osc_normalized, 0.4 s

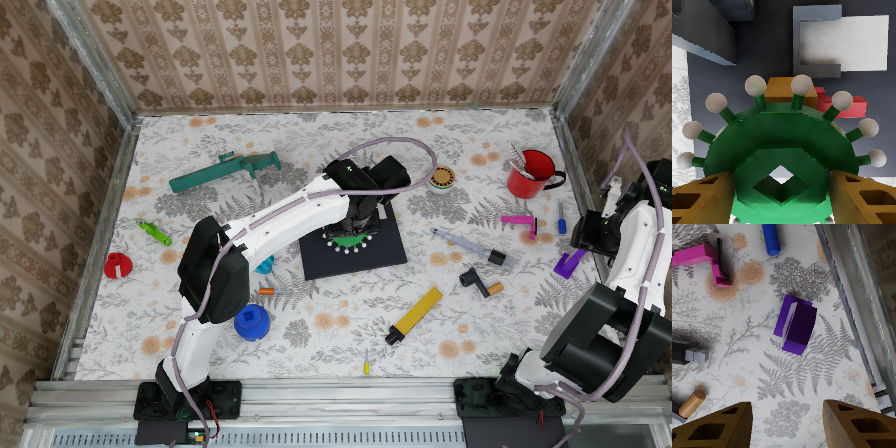R 245 -463 165, 25 -9 -96, -36 -93 0, 34. L 316 -6 131, 33 8 -94, 17 -99 -3, 46. Camera -161 0 965, 50 2 -87, 0 -100 -2

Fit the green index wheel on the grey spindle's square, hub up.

[0.000, 0.000, 0.000, 0.000, 0.000, 0.000, 0.26, -0.001, 0.001, -0.003, 0.003, 0.007, 0.008, 1.00]
